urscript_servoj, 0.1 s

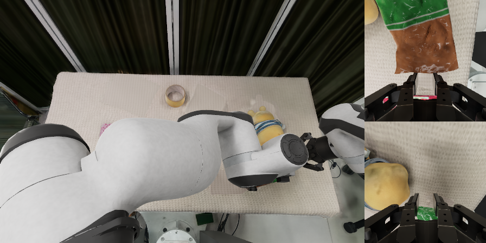R joints -27 3 -6 -144 24 133 -18, 372 -429 123, 0 35 -94, -98 -19 -7, 25. L joints -17 27 -42 -120 28 136 -33, 304 -233 117, 1 4 -100, -100 -2 -1, 25. Camera 168 10 878, 39 -3 -92, 3 -100 5
servoj([-0.4667, 0.0571, -0.1059, -2.5106, 0.4226, 2.3170, -0.3187]) # right
rq_move(181) # right
servoj([-0.2951, 0.4643, -0.7321, -2.0998, 0.4917, 2.3662, -0.5806]) # left
rq_move(179) # left

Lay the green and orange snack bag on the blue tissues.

servoj([-0.4496, 0.0407, -0.0971, -2.5447, 0.3644, 2.2721, -0.2565]) # right
servoj([-0.2841, 0.4684, -0.7478, -2.0890, 0.4650, 2.4017, -0.5699]) # left
